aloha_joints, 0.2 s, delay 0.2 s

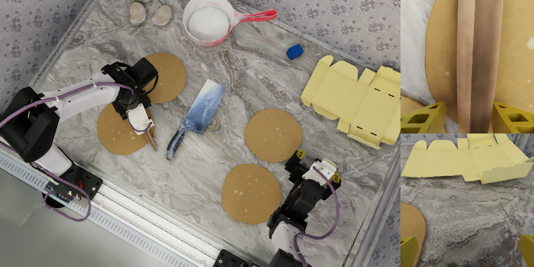R joints -1 89 20 42 7 1, 375 -332 68, 89 -14 -44, -13 -99 5, 93. L joints -17 98 58 -49 0 107, 273 231 22, 0 1 -100, -85 53 1, 39. Camera 104 -94 1062, 18 10 -98, 48 -88 0
[-0.299, 1.712, 1.005, -0.860, 0.002, 1.868, 0.42, -0.020, 1.546, 0.353, 0.739, 0.124, 0.012, 1.00]

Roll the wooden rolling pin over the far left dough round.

[-0.298, 1.713, 1.010, -0.866, 0.012, 1.877, 0.22, -0.020, 1.546, 0.353, 0.739, 0.124, 0.012, 1.00]
